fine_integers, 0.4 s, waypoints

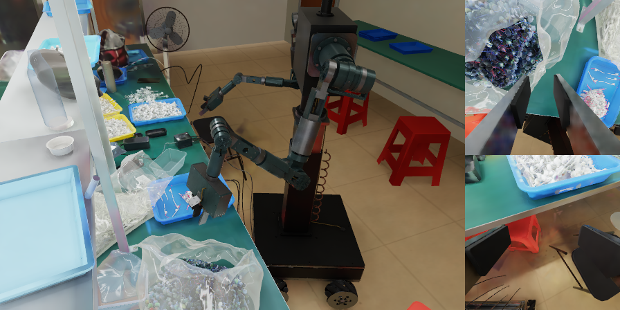R 596 -419 52, 74 -1 -68, -1 -100 0, 80. L 482 628 213, 27 4 -96, 61 -78 14, 27. Base. Camera 356 1369 954, 3 -82 -56, -100 -3 0
59613,-41859,5177,28719,-178,12592,8000,48231,62774,21304,28810,10254,4093,2678,0,0,0

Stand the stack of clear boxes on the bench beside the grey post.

59615,-41844,5180,28725,-182,12597,8000,48315,62851,21393,28871,10078,4210,2682,1919,-261,-271
